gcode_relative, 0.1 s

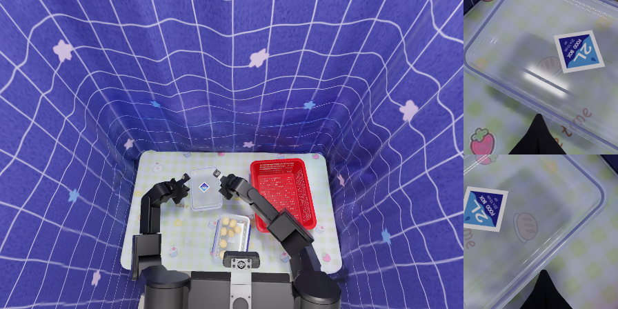R 467 89 111, 33 47 -82, 83 -56 1, 0. L 447 253 108, 36 -49 -79, -80 -61 1, 0. Camera 21 8 1299, 46 3 -89, 3 -100 -2

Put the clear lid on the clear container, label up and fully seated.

T1 G91 G1 X-16.8 Y-10.9 Z0.7 A-0.1 B-0.2 C-1.7 S0.0
T2 G91 G1 X-13.3 Y-9.1 Z1.6 A-0.9 B-0.2 C-0.5 S0.0
